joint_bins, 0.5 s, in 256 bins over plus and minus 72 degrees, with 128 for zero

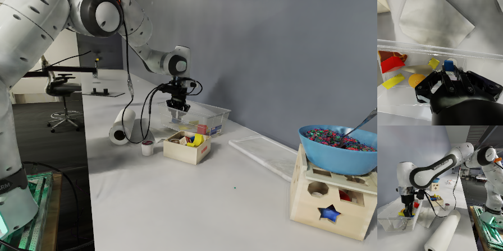R joints 18 39 11 -84 -4 121 2, 625 335 41, -6 5 -100, -46 88 7, 30. Camera 213 -620 362, 43 85 -32, 90 -44 4

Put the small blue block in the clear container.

128 128 128 128 129 128 128 133
